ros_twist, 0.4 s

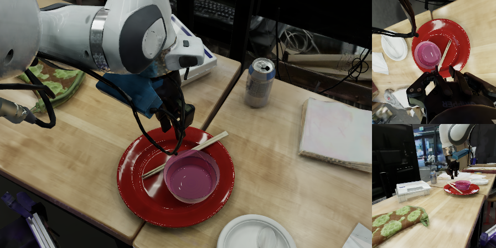R 414 126 114, 2 -22 -97, -14 97 -22, 40. Camera 142 -252 719, 39 48 -78, 78 -63 0

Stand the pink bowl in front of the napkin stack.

twist: {linear: {x: -0.027, y: -0.002, z: -0.003}, angular: {x: -0.02, y: -0.01, z: -0.08}}
gripper: {position: 0.040}
